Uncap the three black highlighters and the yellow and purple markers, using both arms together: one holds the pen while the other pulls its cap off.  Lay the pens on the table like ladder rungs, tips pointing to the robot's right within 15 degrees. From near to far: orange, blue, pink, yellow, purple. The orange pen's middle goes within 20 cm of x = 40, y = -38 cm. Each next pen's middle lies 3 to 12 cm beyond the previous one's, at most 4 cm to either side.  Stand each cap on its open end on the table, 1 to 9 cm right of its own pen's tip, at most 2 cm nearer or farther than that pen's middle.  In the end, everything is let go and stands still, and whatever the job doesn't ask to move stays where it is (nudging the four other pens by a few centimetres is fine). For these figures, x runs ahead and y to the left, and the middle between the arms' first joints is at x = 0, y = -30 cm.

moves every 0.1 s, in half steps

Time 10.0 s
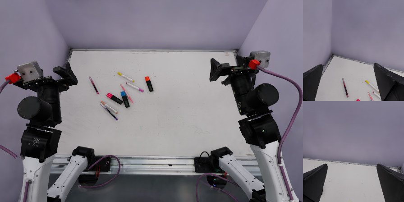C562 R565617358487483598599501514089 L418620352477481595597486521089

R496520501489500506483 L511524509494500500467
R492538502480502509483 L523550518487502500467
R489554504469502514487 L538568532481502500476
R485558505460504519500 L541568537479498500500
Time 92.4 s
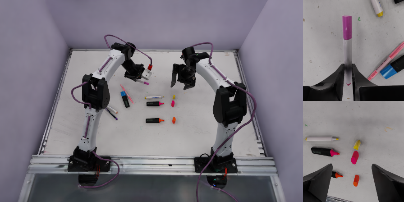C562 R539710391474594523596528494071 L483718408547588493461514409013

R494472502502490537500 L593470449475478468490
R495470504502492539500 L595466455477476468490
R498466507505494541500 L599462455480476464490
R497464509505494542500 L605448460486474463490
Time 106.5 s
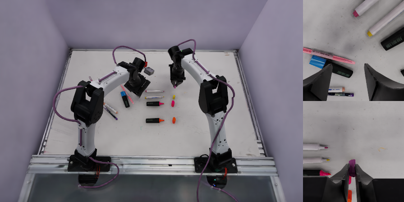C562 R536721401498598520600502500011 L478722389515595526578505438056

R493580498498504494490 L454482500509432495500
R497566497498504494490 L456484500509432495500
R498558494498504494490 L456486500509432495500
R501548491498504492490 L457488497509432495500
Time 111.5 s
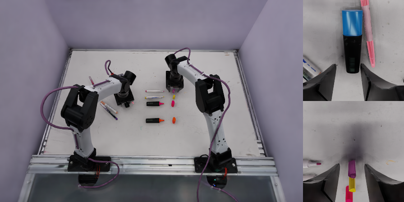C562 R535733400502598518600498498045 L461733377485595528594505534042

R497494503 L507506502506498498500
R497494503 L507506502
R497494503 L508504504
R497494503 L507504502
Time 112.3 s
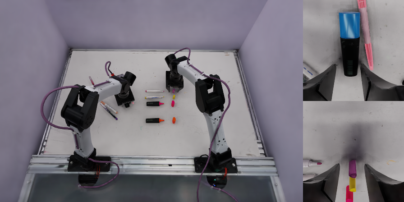C562 R535733400502598518600499498045 L462734378486594530594503535042

R499494503 L503502497
R499494503
R499496503
R499496503
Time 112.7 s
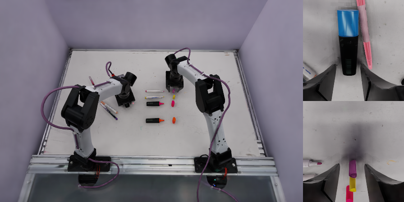C562 R535733400502598518600499498045 L463734378486594530594503535042

R499494503
R499496503
R499496503
R499496503
R501496502
R501496502
R499496503
R499496503
R499496503
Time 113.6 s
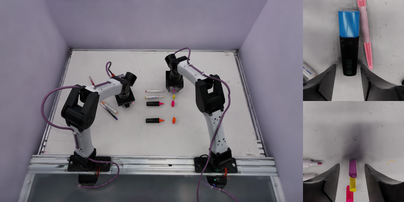C562 R535733401501598518600499498045 L463734378485594531593503535042

hold
hold
hold
R500494500 L502502499500502500460
R500490500 L504502501500500500460
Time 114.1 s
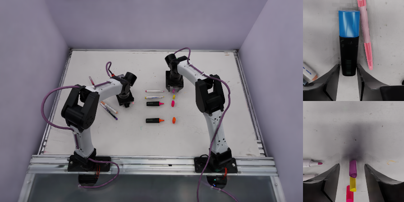C562 R535733401501598519600499498045 L463734378485594531593503535027

R500476500 L504502501500500500471
R502464499 L504502501499500498476
R503446495 L504492501499500498476
R505436490 L504480501499500498476
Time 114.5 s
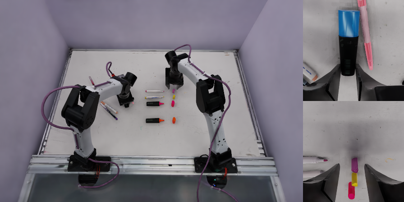C562 R534727403500598522600500498045 L463735378485594531593504535025

R507430477496500508526 L504454501
R510434461495500518526 L504426501
R513438441493498532520 L513420502504512499490
R519446429492500540500 L523420505510522497490
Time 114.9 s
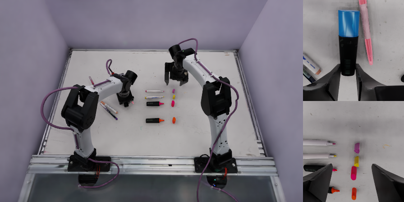C562 R535714399491597524599510498071 L463731377484594529594506534025

R518460425492500547500 L532428500516538497490
R510468427495498550500 L540432500518548498490
R502472430496496554500 L546436500523556499490
R497470432499496555500 L550444499523558499490
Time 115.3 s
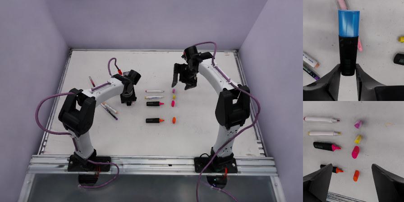C562 R540705388470592524595531496071 L468725376490593536599505515025

R495470432500496557500 L550452499522560497490
R497472432500494559500 L551452500524560496490
R494474430500494559500 L554452504525560492490
R495476432500494559500 L559450502526562489490
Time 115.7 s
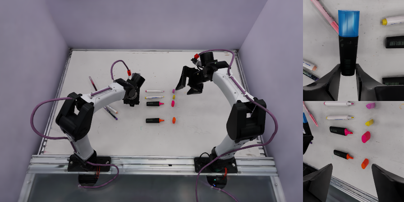C562 R542699378449581527584554496071 L474722374499590544599506488025

R492478435500494559500 L564448502525562486490
R491478440499494561500 L566448502525564486490
R490480451499494555500 L568448503524564484490
R489482459498494551500 L570450501524564482490
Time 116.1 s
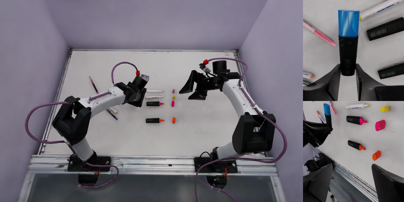C562 R544694369431566530569572498071 L481720372514587548593506463025

R486490475497492537500 L571450500523564480490
R486500483496492527500 L573450497524564477490
R488508489493494517500 L575448497524566476490
R491514490492496513500 L577448496524566476490
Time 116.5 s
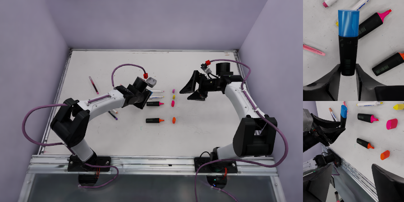C562 R543692368425559529562579501071 L488719371530583547580505440025

R495518491490498509500 L577446496523566474490
R495520491490498509500 L578446496522568472490
R498520492492498507500 L577446492520568470490
R496516495493498504500 L579446489519568469490
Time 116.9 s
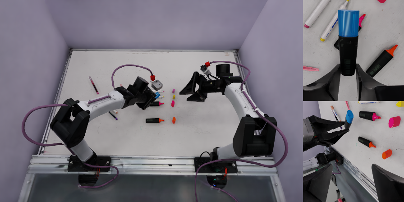C562 R542693367422557528559581500071 L496717370547579540562503421025

R497512499494500502500 L580448489519568469490
R498508501 L580450489517568469490
R500506500 L580456487515570468490
L580458489513570468490
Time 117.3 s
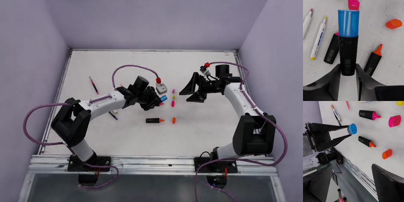C562 R542694367422556527558581499071 L503716367562574526539500408025

L579454491512570467490
L578444496513570462490
R489508499 L567442499513562462490
R477516501 L555446501512556465490
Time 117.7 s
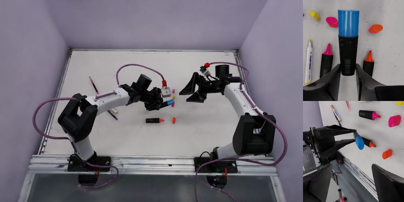C562 R542694367422556527558581498071 L511716365574567509513499401025

R466524500 L540450502510540472490
R461526504 L532452502509530476490
R467524509 L524454503506520481490
R479516513505504496500 L520454504505516482490
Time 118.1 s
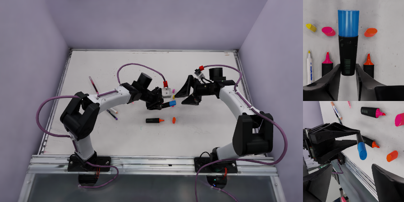C562 R536698365420555524557582498071 L513715364577564502503500400025

R484514516504504494500 L519456506505512484490
R488514514504504494500 L517460507503510484490
R485516511504504494500 L514464506504508486490
R486518509503504495500 L509474503503506489490
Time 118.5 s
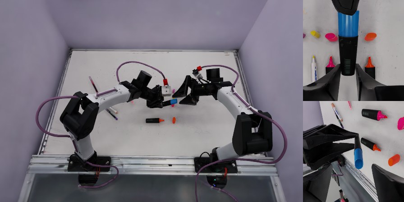C562 R533699366420555525556583498071 L515712365580560500499501400025

R488516508503504495500 L506484498502506493490
R489512510504504494474 L506490498
R489514510504504492474 L504492501
R492512509504502492481 L503494503
